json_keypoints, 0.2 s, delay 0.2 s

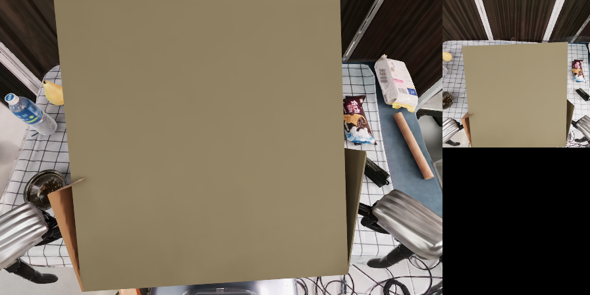R 257 -265 352, -19 63 -75, 81 53 24, 105, tips -18 63 141, -24 158 141, -27 81 82, -41 81 70, -57 80 61. L 244 246 355, -14 -54 -83, 79 -56 23, 102, tips -17 61 142, -10 153 146, 9 80 89, 27 80 84, 43 78 76. Camera 207 -32 882, 40 1 -92, -2 -100 -2
{"right": {"points": [280.3, -341.1, 441.7, 206.4, -298.3, 336.8, 307.8, -231.9, 366.8], "thumb": [-18.0, 62.8, 140.8], "index": [-23.5, 158.0, 140.6], "middle": [-26.8, 80.9, 81.6], "ring": [-41.4, 81.3, 70.3], "little": [-56.6, 80.1, 60.7]}, "left": {"points": [260.3, 310.4, 455.0, 292.3, 211.6, 369.2, 195.2, 280.4, 340.9], "thumb": [-17.1, 60.7, 142.0], "index": [-9.9, 152.7, 146.3], "middle": [9.5, 80.4, 89.4], "ring": [26.7, 80.5, 83.7], "little": [43.5, 77.5, 76.1]}}

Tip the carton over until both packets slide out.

{"right": {"points": [264.9, -329.7, 435.0, 186.2, -289.5, 332.3, 286.2, -218.4, 360.7], "index": [-23.5, 158.1, 140.6]}, "left": {"points": [244.3, 304.7, 446.8, 271.9, 204.6, 360.8, 174.6, 275.4, 335.1], "index": [-10.0, 153.3, 146.1]}}
